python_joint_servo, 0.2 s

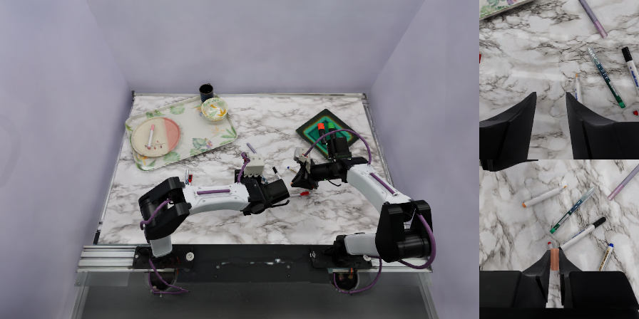R joints 7 77 44 -35 -53 -57, 241 -152 105, 12 82 -56, 97 -21 -9, 11. L joints -69 102 68 -44 -56 -65, 240 30 104, 82 18 -54, 13 -98 -13, 40. Camera -160 54 966, 50 -1 -87, 0 -100 1
right.servo_j([0.129, 1.348, 0.772, -0.603, -0.917, -0.994])
right.gripper.move(0.011)
left.servo_j([-1.204, 1.777, 1.193, -0.760, -0.978, -1.139])
left.gripper.move(0.040)

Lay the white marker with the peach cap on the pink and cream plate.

right.servo_j([0.101, 1.337, 0.828, -0.669, -0.981, -1.097])
right.gripper.move(0.000)
left.servo_j([-1.263, 1.869, 1.294, -0.762, -1.018, -1.275])
left.gripper.move(0.042)
